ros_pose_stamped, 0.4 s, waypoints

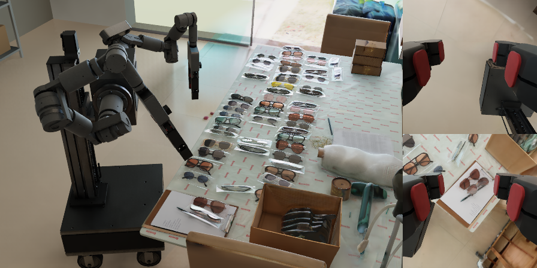R 358 -483 305, 46 -4 -88, 27 -94 18, 106. L 460 434 44, 0 0 -100, 2 -100 0, 106. Base. Head -40 40. Camera 327 -1877 1324, 6 82 -56, 100 -8 0
right_pose: {position: {x: 0.3578, y: -0.4835, z: 0.3050}, orientation: {x: 0.958, y: 0.157, z: 0.233, w: 0.058}}
right_gripper: {position: 0.1060}
left_pose: {position: {x: 0.4601, y: 0.4344, z: 0.0438}, orientation: {x: -1.000, y: -0.009, z: 0.000, w: 0.000}}
left_gripper: {position: 0.1060}
base: {forward: 0.0000, left: 0.0000, turn_left: 0.000}
head: {pan: -0.697, tilt: 0.697}

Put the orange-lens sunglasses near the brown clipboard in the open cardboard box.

right_pose: {position: {x: 0.4171, y: -0.4299, z: 0.2737}, orientation: {x: 0.984, y: -0.040, z: 0.168, w: 0.032}}
left_pose: {position: {x: 0.4601, y: 0.4344, z: 0.0437}, orientation: {x: -1.000, y: -0.009, z: 0.001, w: 0.001}}
base: {forward: 0.0001, left: 0.0000, turn_left: 0.000}
